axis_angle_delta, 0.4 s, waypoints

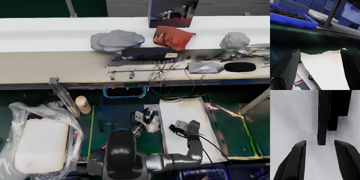R 190 -382 49, -1 0 -100, 85 -52 0, 32. L 316 -155 152, 79 -62 5, -58 -71 39, 49. Camera -96 -29 1101, 51 -3 -86, -4 -100 1

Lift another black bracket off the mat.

right position: -0.1 -0.4 6.1; rotation: 0.40 -0.88 -0.25 0.5; gripper: 3.3
left position: 0.0 0.0 0.0; rotation: -0.41 0.79 -0.45 0.1; gripper: 5.0
